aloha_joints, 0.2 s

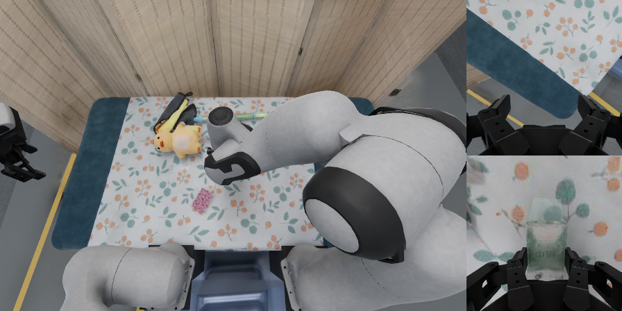R joints 19 15 17 -140 -10 154 7, 384 51 58, 0 0 -100, -11 -99 0, 44. L joints -5 -39 46 -138 28 107 36, 268 563 326, 0 0 -100, -83 -56 0, 85. Camera 64 8 873, 39 1 -92, 1 -100 -1
[-0.093, -0.673, 0.806, -2.401, 0.490, 1.864, 0.629, 1.00, 0.334, 0.270, 0.305, -2.436, -0.179, 2.687, 0.121, 0.52]

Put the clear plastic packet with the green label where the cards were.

[-0.093, -0.673, 0.806, -2.401, 0.490, 1.864, 0.629, 1.00, 0.375, 0.280, 0.321, -2.418, -0.190, 2.675, 0.167, 0.20]
